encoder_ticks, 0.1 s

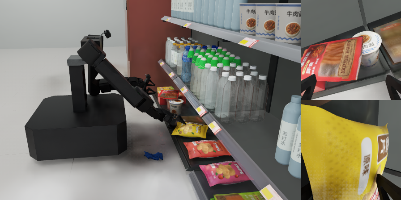R joints -42 5 91 -34 0 -22 46, 580 -132 45, 81 -31 -50, 46 -17 87, 71. L joints -5 -12 -4 105 -7 -3 -32, 435 235 218, 92 1 -38, -12 -94 -33, 99. Camera 142 -1757 858, 12 93 -34, 99 -13 0
1566,2109,3078,1662,2046,1795,2566,71,1990,1912,2000,3248,1967,2009,1681,99

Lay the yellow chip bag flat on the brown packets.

1570,2110,3079,1659,2045,1797,2567,67,1990,1912,2000,3248,1967,2009,1681,99
